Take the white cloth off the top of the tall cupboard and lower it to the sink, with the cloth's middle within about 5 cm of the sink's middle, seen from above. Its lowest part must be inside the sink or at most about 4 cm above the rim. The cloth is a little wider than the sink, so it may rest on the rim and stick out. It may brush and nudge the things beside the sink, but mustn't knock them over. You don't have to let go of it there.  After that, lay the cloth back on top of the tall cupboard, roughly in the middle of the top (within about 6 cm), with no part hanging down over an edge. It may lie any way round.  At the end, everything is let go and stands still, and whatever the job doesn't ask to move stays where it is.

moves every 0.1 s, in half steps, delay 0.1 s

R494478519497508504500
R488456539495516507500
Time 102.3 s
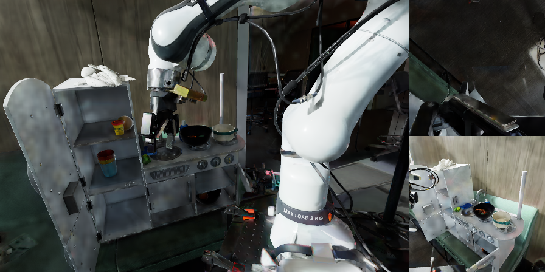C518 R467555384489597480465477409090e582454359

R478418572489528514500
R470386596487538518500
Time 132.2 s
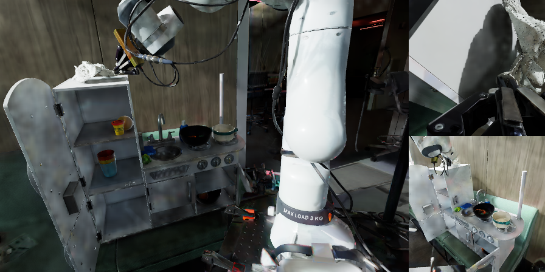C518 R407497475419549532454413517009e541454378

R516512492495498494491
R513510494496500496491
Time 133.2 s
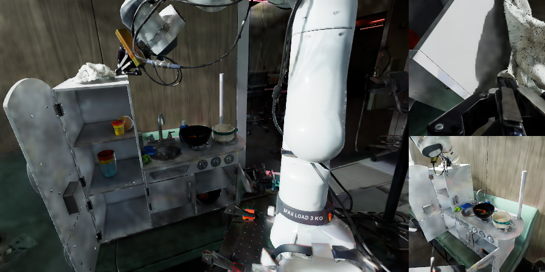C518 R409499474420552531452415519009e543453377

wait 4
R497500504500500500521
R497500504500500500521
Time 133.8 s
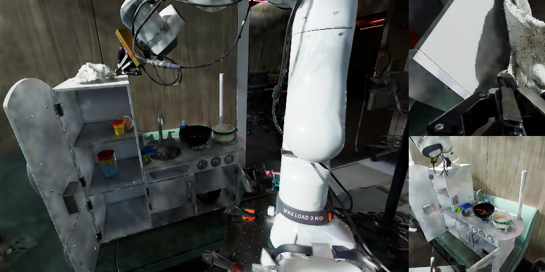C518 R409499474420552531452415519009e543453377

R497500504500500500521
R496500502500500500511
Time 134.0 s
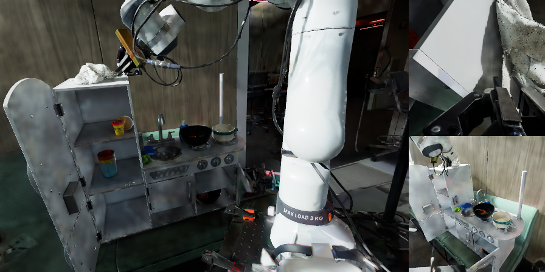C518 R409499474420552531452415519028e543453377

hold
hold
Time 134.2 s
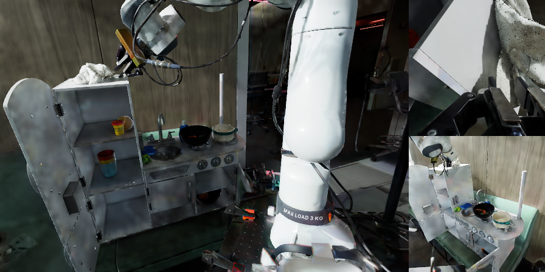C518 R409499474420552531452415519030e543453377

hold
hold
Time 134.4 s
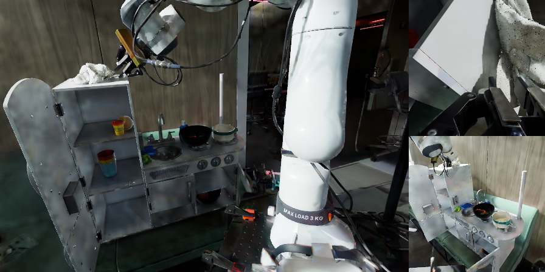C518 R409499474420552531452415519029e543453377

hold
hold
